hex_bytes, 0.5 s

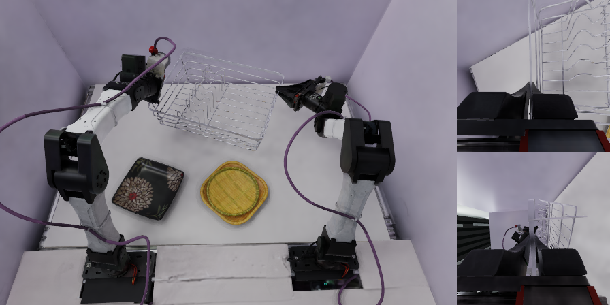R 193 653 658, -70 3 72, 2 100 -2, 11. L -238 677 653, 18 61 77, 92 17 -35, 3. Camera 852, 2 85 52, 100 -2 0

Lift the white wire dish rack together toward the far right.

A4D8DA59D8017E87FFFFF861B578988127FA7FDFFF
